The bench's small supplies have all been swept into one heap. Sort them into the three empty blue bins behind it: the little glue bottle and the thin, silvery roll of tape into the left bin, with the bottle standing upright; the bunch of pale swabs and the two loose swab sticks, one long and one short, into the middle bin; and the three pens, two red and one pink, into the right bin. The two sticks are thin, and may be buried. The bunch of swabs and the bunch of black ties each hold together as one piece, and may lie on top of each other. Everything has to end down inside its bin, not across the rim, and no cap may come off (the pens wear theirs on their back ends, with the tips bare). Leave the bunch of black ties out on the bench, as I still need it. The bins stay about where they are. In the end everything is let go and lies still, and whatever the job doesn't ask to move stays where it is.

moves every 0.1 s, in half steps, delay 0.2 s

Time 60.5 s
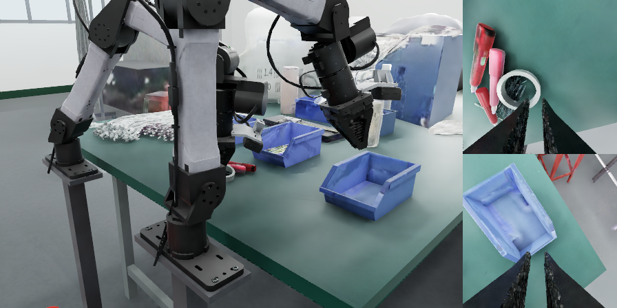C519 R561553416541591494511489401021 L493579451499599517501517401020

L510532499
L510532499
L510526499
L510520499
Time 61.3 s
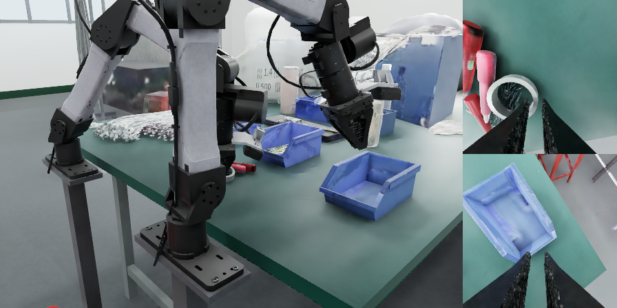C519 R561553416541591494511489401021 L493583451499599517501517401020

L506512500
L503508500
L503504500
hold
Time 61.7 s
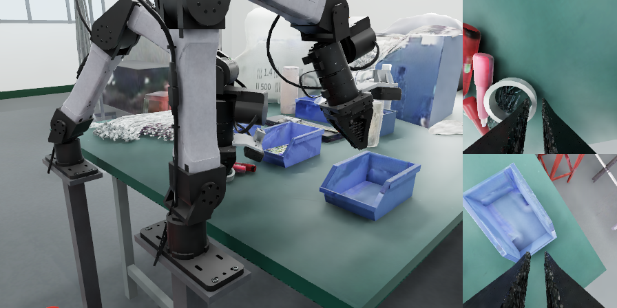C519 R561553416541591494511489401021 L494584451500599516501516401020

hold
hold
hold
L500498500501502501495
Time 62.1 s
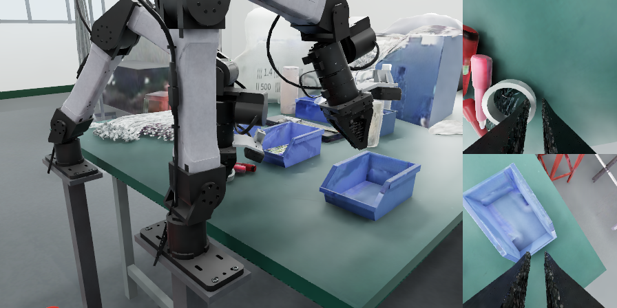C519 R561553416541591494511489401021 L494585451501599516501516401020

L500498500501500501495
L500498500501500501492
L500496500500500500493
L500494500500500500494
L501494499500500500495
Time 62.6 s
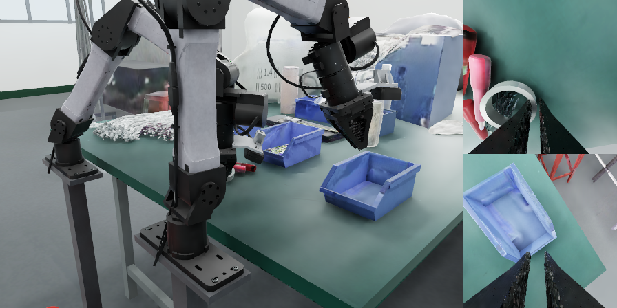C519 R561553416541591494511489401021 L494585451500599517501517401012

L501494499500500500495
L501496499500500500495
L501494499500500500495
L500484500500500500506
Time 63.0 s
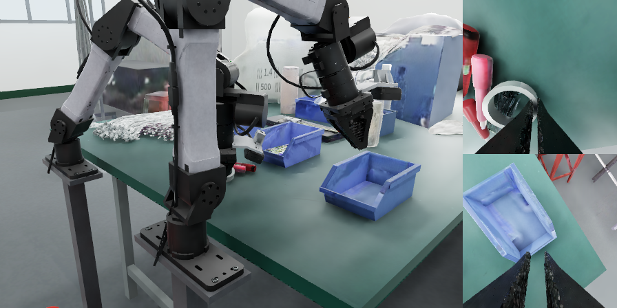C519 R561553416541591494511489401021 L494585451501599517501517401008

L499472501
L496452501
L494434502
L493418504
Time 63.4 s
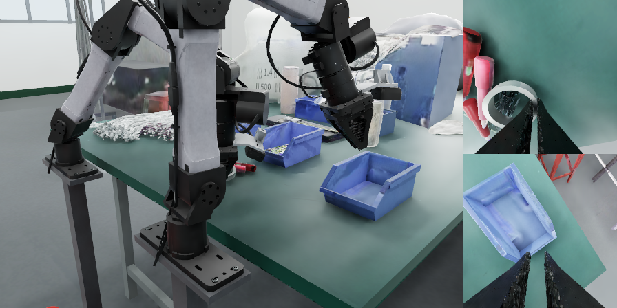C519 R561553416541591494511489401021 L495583451501599516501516401008

L488408505
L486426505
L484444506
L484460506
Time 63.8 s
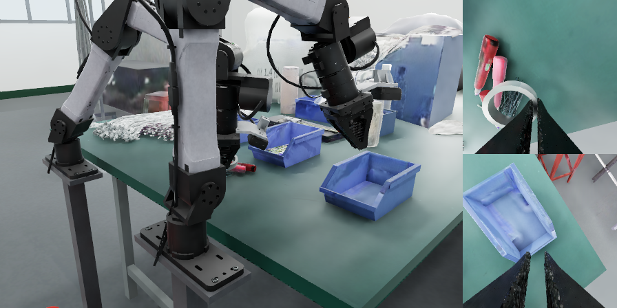C519 R561553416541591494511489401021 L496575451500599517501517401008

L490464504
L496468501
L500478500
L500492500
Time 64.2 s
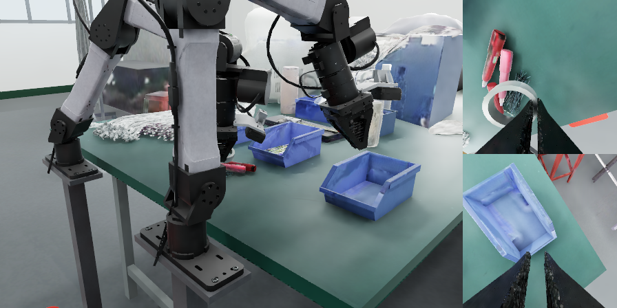C519 R561553416541591494511489401021 L494572451499599517500517401008

L501504499
L501506499
L503506500
L501506499
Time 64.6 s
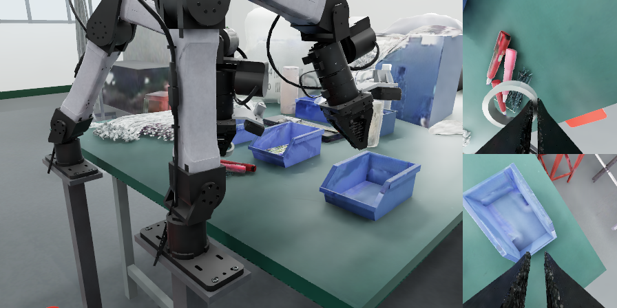C519 R561553416541591494511489401021 L494569451500599517501517401008

L501506499
L503506500
L503506500
L503506500
L503506500
L506496519499496496500
L510486539496492493500
L515476562495488488500
L518466583494484484500
L521458591493484483500
L518468559494492484500
L518474554492494485500
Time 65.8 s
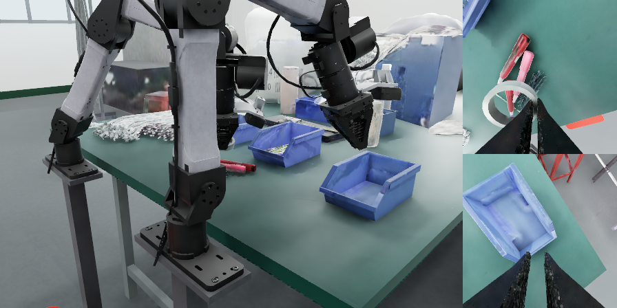C519 R561553416541591494511489401021 L495566463503599515511515402008

L518478559492494485500
L520474573491490484500
L516476561494492484500
L517476562493492483500
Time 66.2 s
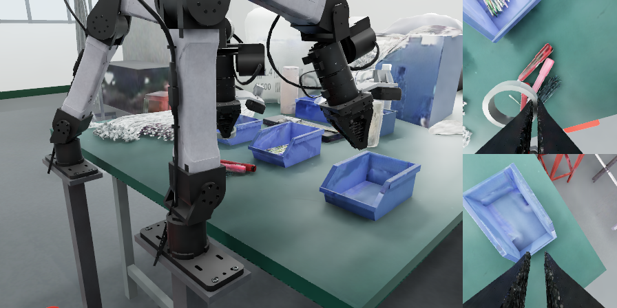C519 R561553416541591494511489401021 L497563472506599513518511402008

L520478562491492481500
L524476575490490480500
L526478589490486480500
L527476591491486478500
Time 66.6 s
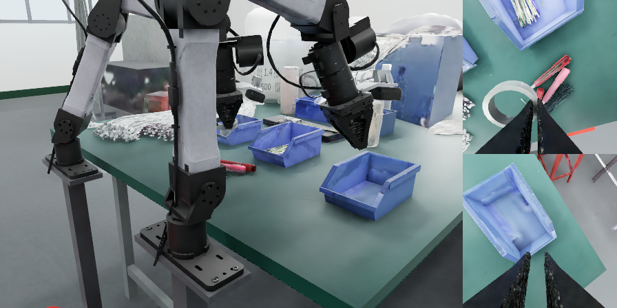C519 R561553416541591494511489401021 L499561481510599511524508403008

L533474586490488477500
L534474553493496477500
L539474556492494475500
L541480562492494475500
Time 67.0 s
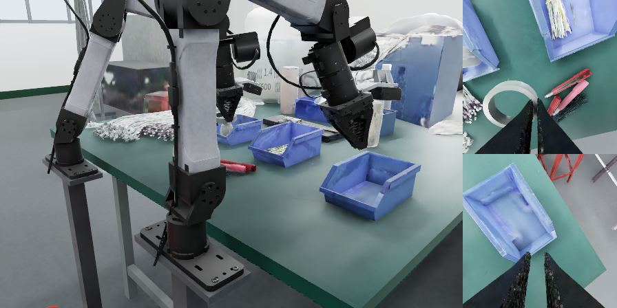C519 R561553416541591494511489401021 L499559498514599507536502407008

L546480579490490474500
L547486595490486474500
L546498598489486478500
L545510591487488479500
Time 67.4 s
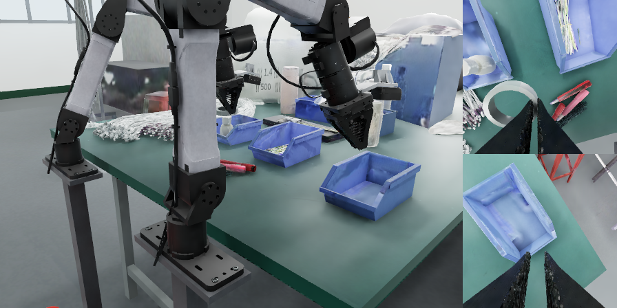C519 R561553416541591494511489401021 L501556507521598505542496409008

L546512588486490481500
L543508588487490479500
L544504589487490479500
L538512589485490484500
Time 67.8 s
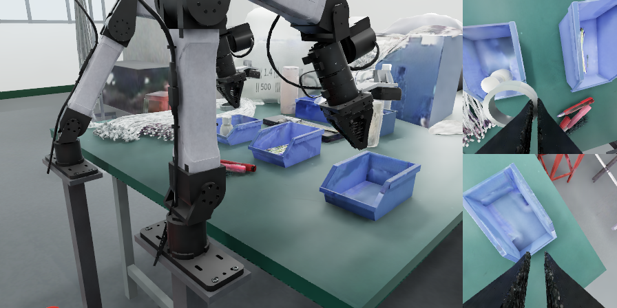C519 R561553416541591494511489401021 L506556524529596502552486416008

L535522581485490486500
L524530570482492492500
L513532545483496496500
L511538528483498499500
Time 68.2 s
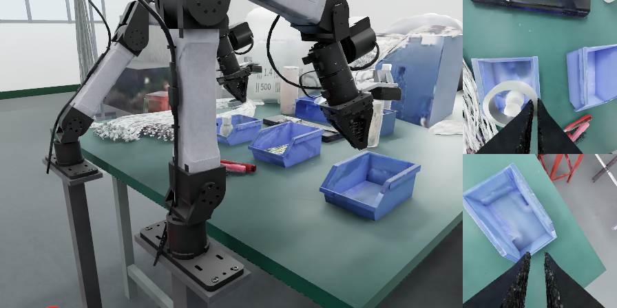C519 R561553416541591494511489401021 L511555537537593501557479420008

L506542513486500502500
L508544512487500503500
L505544512487500503500
L503540513489500502500
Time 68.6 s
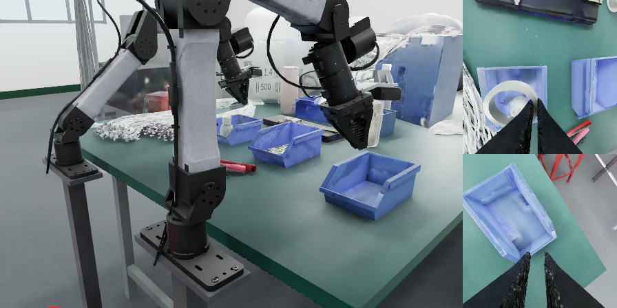C519 R561553416541591494511489401021 L512559542537593497559474423008

L501536513490500504500
L502534511491500502500
L502534511491500502500
L501538510490500504500
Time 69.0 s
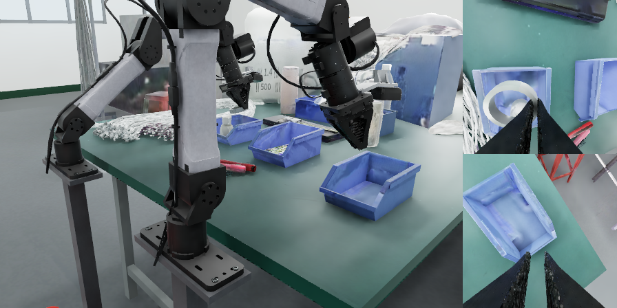C519 R561553416541591494511489401021 L513562544535593495560473424008

L501532510491500502500
L499528508493500501500
L497524503493500501500
L500522503494500500500
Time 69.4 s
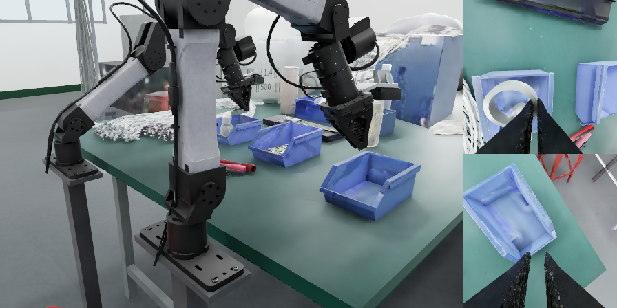C519 R561553416541591494511489401021 L513564545535594494560473425008

L499522501493500501500
L499522501493500501500
L496522501493500501500
L499518501
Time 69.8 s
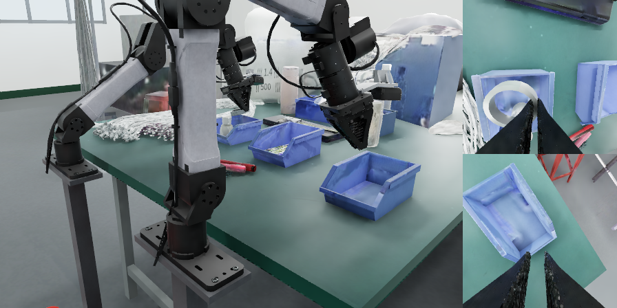C519 R561553416541591494511489401021 L513564545535593494560472425008

L500514500
L500512497
L500510497
L500506497
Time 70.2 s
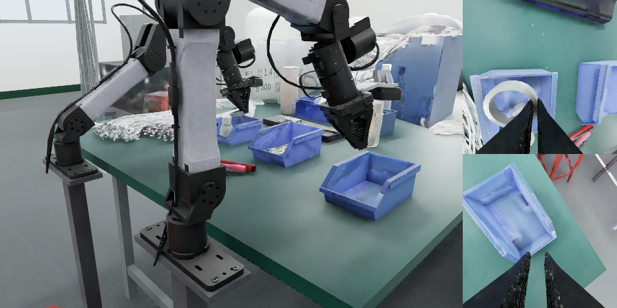C519 R561553416541591494511489401021 L513566545535593491561470426008

hold
hold
hold
hold
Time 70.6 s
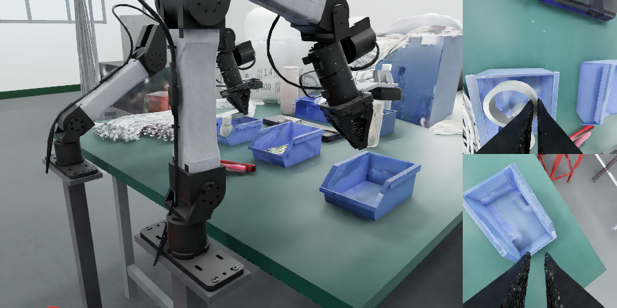C519 R561553416541591494511489401021 L512567545534594491561470426008

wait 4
L501496501
hold
L501512501
L500526500501500501500
L501536501
L508522506504500496500
L512514511507500493500
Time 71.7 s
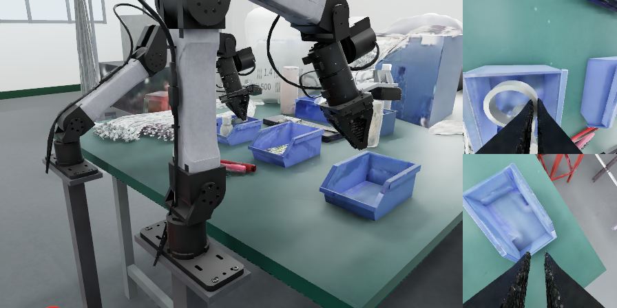C519 R561553416541591494511489401021 L511574544530595488562471427008

L512504511507500493500
L511498512507500493500
L511494512507500493500
L511496512507500493500
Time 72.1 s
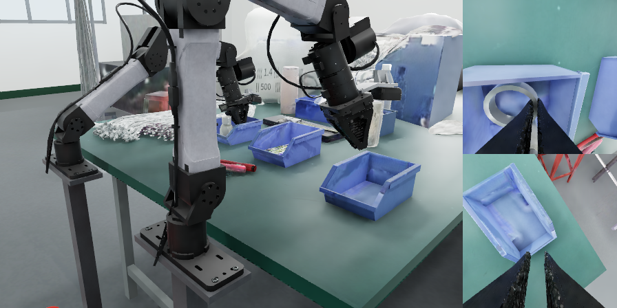C519 R561553416541591494511489401021 L511579543530595487562471427008

L509498510507500493500
L508498512506498495500
L509502510506498495500
L509502510506500495500
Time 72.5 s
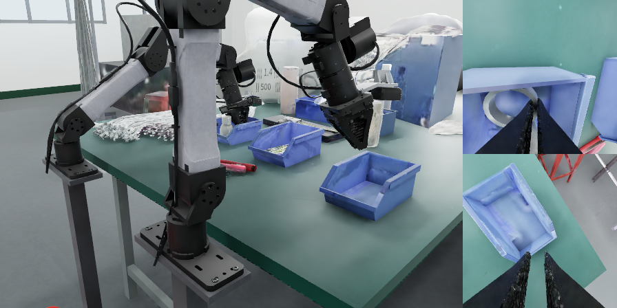C519 R561553416541591494511489401021 L511581544531594488561471427008

L509500510506500495500
L508500512506498495500
L509500510506500495500
L509500510506500495500
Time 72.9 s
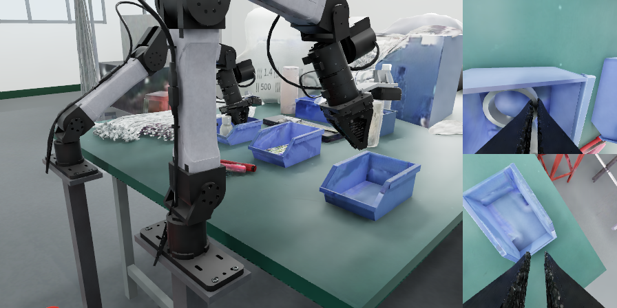C519 R561553416541591494511489401021 L511581544531594488561470427008

L509500510504500496500
L508500509504500496500
L508500509504500496500
L509500508504500496500
L509500508504500496500
L508500509504500496500
L508498509504500496500
L508498509504500496500
R493502507497492503506 L508498509504500496514
R486502515496484504506 L508498509504500496514
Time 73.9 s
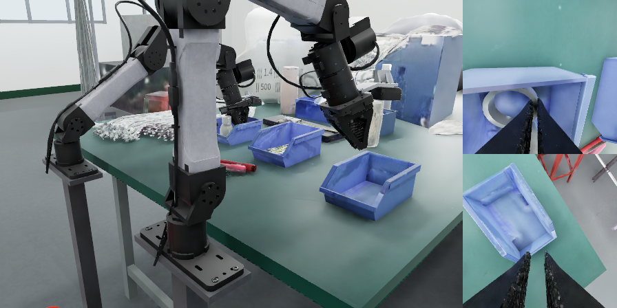C519 R561553416541591494511489401021 L511581544531594488561470427008

R471506528490470509500 L505474506504500496509
R459510539485460513500 L499450501504498496500
R453512544485454516500 L494422500506498495500
R452510540485456516500 L494392500506498492500
